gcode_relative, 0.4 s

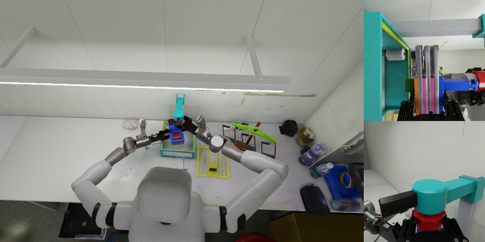R 533 -20 293, 58 82 1, 82 -58 0, 46. L 516 30 167, 39 -92 -1, -1 -1 100, 50. Camera -126 -46 1235, 57 1 -82, 3 -100 1

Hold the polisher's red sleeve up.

T1 G91 G1 X0.0 Y0.0 Z0.0 A0.0 B0.0 C0.0 S0.0
T2 G91 G1 X0.3 Y0.4 Z0.5 A0.0 B-0.2 C0.2 S7.7
